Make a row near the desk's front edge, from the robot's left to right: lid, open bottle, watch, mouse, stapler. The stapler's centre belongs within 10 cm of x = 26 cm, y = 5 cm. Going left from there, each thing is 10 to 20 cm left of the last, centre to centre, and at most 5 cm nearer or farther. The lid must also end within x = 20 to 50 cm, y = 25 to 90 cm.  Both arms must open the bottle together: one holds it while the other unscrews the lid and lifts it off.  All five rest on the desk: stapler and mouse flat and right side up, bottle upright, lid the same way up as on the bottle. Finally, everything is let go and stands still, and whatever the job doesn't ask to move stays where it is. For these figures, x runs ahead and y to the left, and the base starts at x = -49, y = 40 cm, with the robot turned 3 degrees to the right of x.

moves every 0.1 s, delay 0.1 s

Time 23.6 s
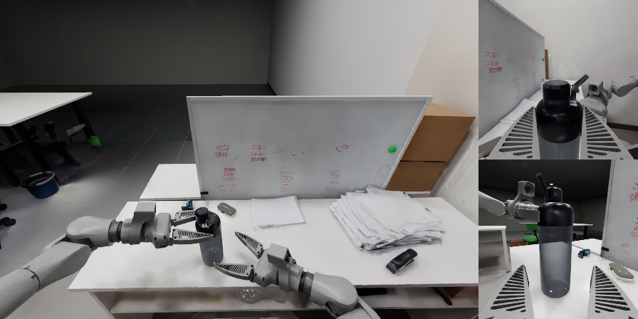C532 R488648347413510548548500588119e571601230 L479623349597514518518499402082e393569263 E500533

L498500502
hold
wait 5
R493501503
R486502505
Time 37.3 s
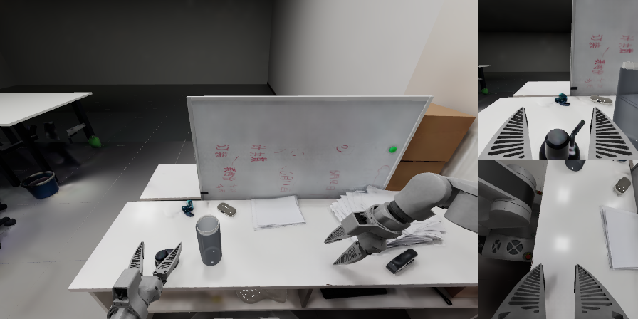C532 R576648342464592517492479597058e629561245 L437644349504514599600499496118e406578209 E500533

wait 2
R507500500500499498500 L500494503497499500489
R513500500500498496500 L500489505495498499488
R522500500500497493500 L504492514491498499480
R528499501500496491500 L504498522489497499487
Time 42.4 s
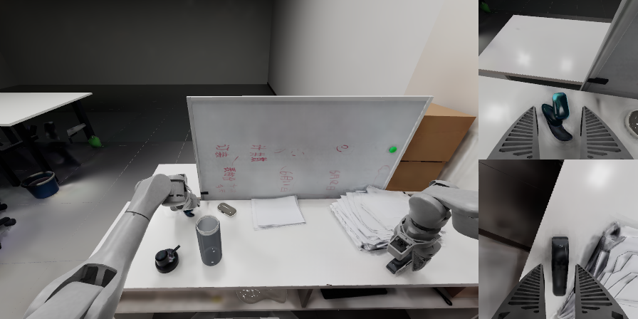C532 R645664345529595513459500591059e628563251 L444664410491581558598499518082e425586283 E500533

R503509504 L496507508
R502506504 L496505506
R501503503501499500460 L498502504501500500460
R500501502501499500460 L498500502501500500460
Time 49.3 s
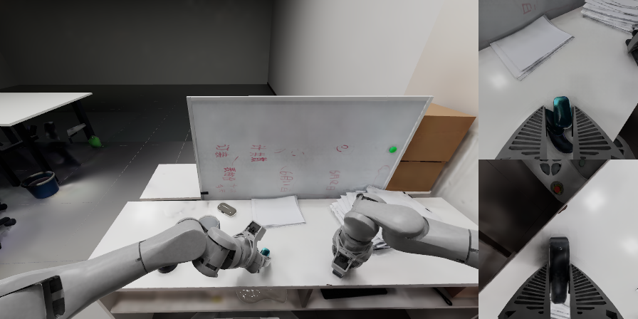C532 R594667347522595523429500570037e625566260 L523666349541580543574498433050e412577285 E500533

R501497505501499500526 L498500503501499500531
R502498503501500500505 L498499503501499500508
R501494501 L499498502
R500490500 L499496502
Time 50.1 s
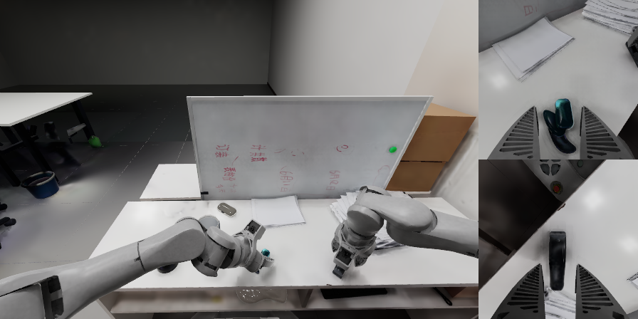C532 R594658347521595524429499570062e628560261 L523664350541580544575498434080e411576284 E500533

R510470497 L497491499
R511475500 L497491499
R510483497 L497489498
R509486497 L497487498
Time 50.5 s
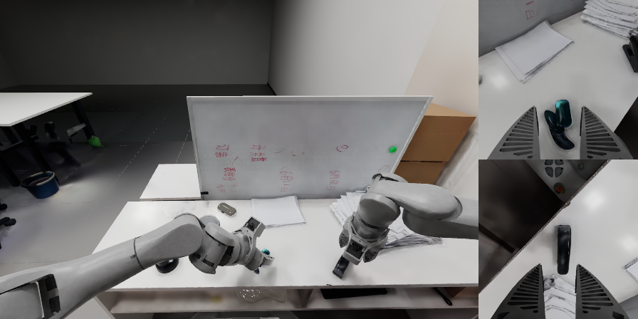C532 R597649345522595524429499570062e632552260 L522660349541580544575498434080e410576284 E500533

R509487497 L497486498e499502496
R509487497 L497486498e499502496
R509497487 L500490494
R511508474495499500500 L500491496
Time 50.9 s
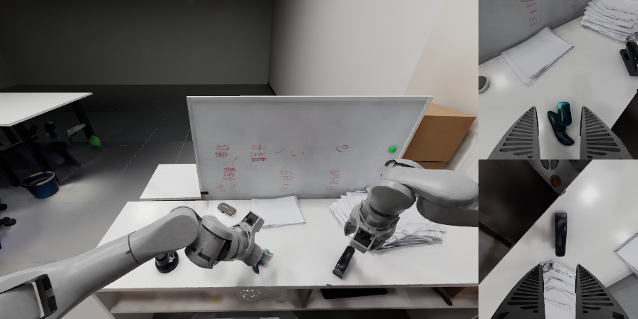C532 R601638349522593529429495570062e633548256 L521654349541580544575498434080e409576283 E500533

R509513472494499500500 L499493498
R506517473493499500500 L499496499
R504509485496500500500 L499497499
R504502494 L499497499
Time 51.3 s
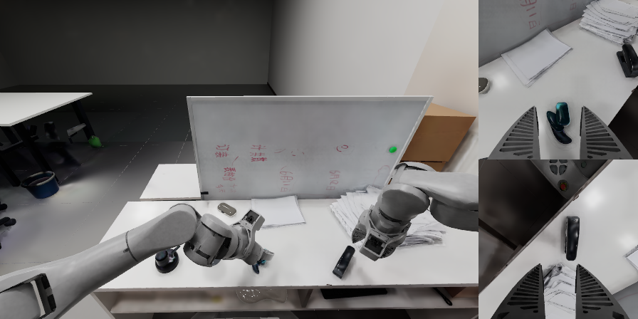C532 R604641343522594525429498570062e634548252 L521652348541580544575498434080e409575283 E500533

R504501494e499506492 L499497500
R503502493e498507492 L499497500
R502505492 L499498500
R502503497
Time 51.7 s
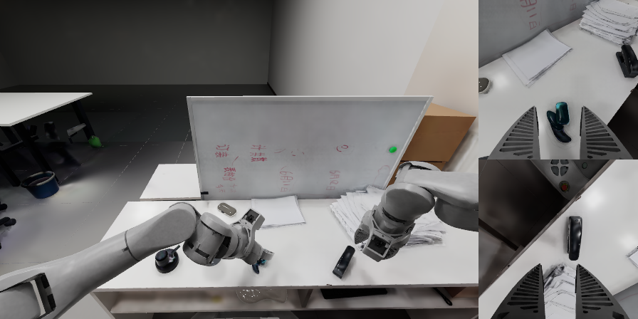C532 R605640341522595524429498571062e633549250 L521651348541580544575498434080e409575283 E500533

R501502499
hold
R501499502
hold
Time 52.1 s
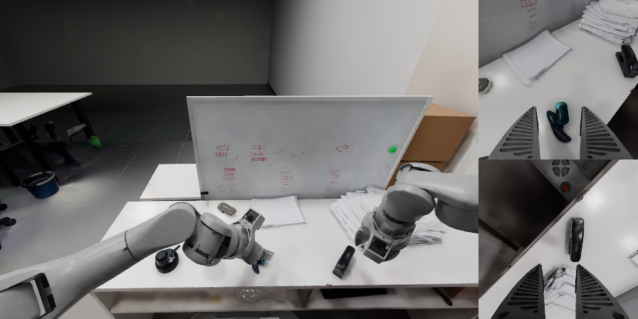C532 R605641341522595523429499571062e633549250 L521651348541580544575498434080e409575283 E500533

hold
hold
R493501505500502502506 L498493499
R485501508500505504506 L496487497
R481491520503507506506 L492479495
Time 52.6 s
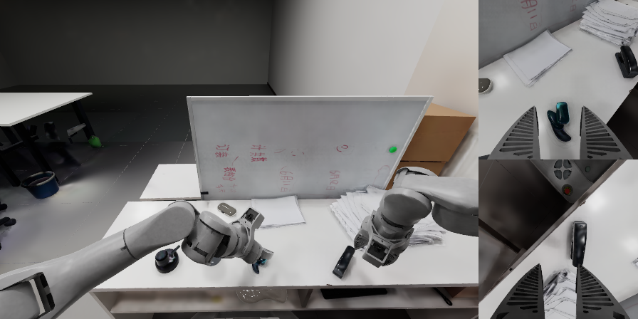C532 R602645338520596520431500572067e633550252 L520648347541580544575498434080e408574283 E500533

R483487526504507506500 L489475492
R481493519502507506500 L486475491
R481491521503507506500 L484476490e481478502
R474489527504510508507 L485481490e481475503
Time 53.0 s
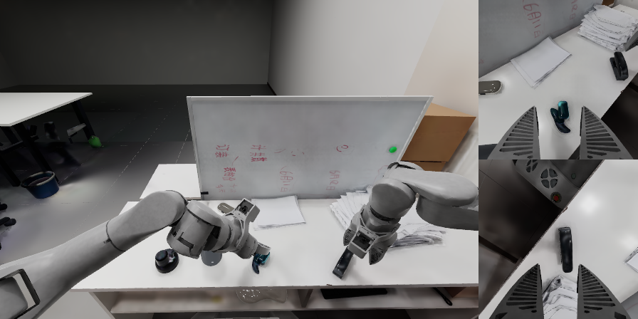C532 R597644343516597520437494578070e632551258 L516639344541580543574498433080e404571283 E500533

R468498521501512511507 L485482497
R474491525502509508505 L490489498
R474498518501509508500 L495495500
R469495524502512510500 Le496489506
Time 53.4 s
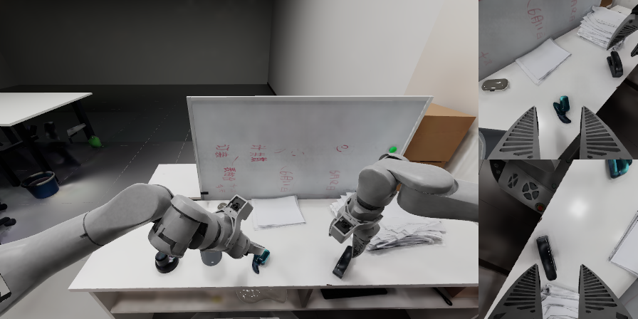C532 R586644350507598519449488585076e630555265 L511633341541580544574499433080e398564283 E500533

R472500516500510509500 Le497488507
R471502513499510509500 L500497504
R468503515499511510500 L501498502
R472503512499509509500 L502500499
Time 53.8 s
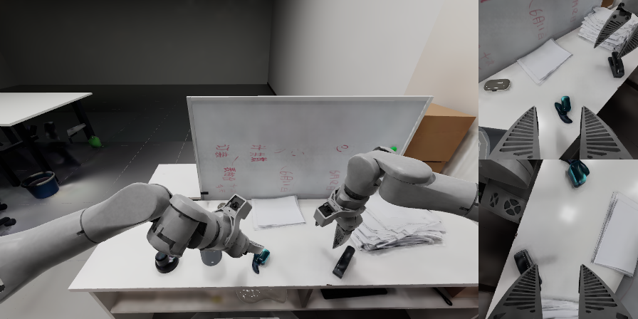C532 R575644357498598520464481591076e625560271 L511633342540580544575499433080e397561284 E500533

R471503513500510509500e493502515 L502501499
R468502516500512510500e492500518 Le499492506
R476495520501510508500 Le498490506
R474498517500510509500 L498496506
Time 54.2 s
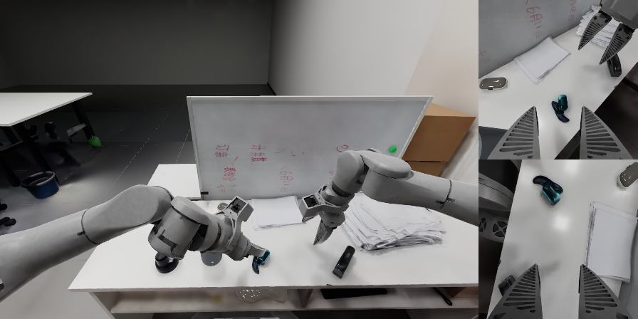C532 R564646362488597520480478595076e621563277 L512634341541580543575498433080e397560285 E500533

R468503515499511510500
R472503512499510508500e491503513
R471504511499510509500e491501512
R472498520501512510500 Le498491505
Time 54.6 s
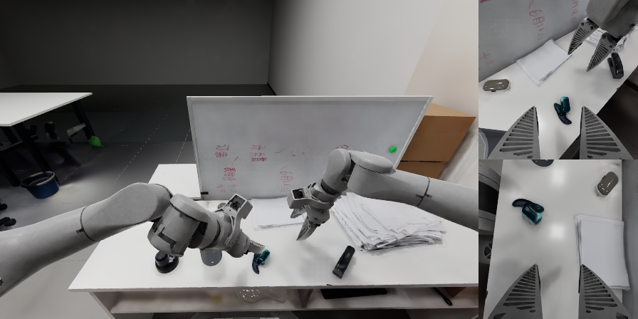C532 R552647368480596521496477597076e616566282 L511633342541580544575499434080e397559285 E500533

R475500514500509508500 Le498490505
R473505510498509508500 L499497504
R468505513498511510500 L500500499
R472505509499510509500
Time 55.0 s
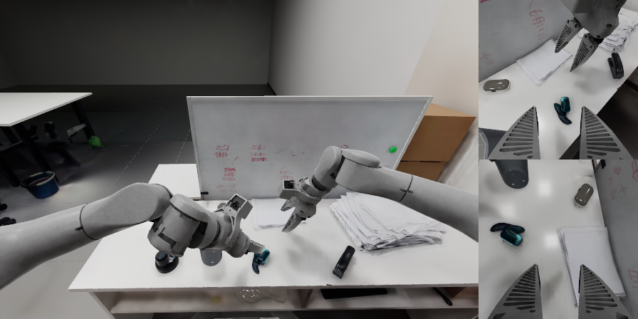C532 R540647377470592527516477596076e609571285 L511633342541580544575499434080e396557286 E500533

R471506508498510509500
R468506511498511510500
R471505509498509509500 Le499491505
R471506507498509509500 Le499491505
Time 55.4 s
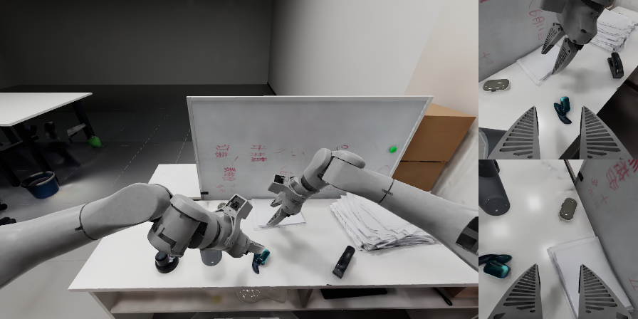C532 R531647382464588531530479593076e602577287 L511633341541580544575498433080e396556287 E500533

R468506511499511510500 L499497505
R471507507498509509500
R470507506497509509500 L500502499
R468506511498511510500
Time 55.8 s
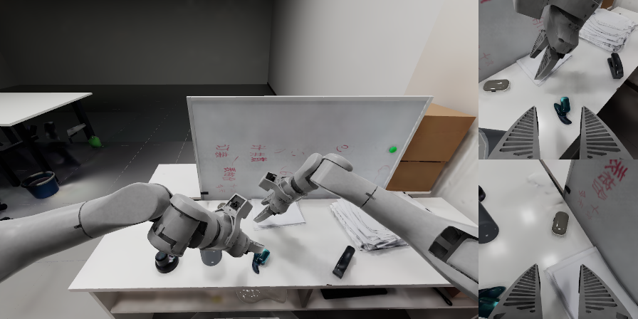C532 R519648389458583537546485587076e591584286 L511633342541580544575498434080e396554288 E500533

R470506507498509509500
R469507506498508509500 Le499492504
R467506510498510510500 Le499491505
R469506507498509509500 L498496505
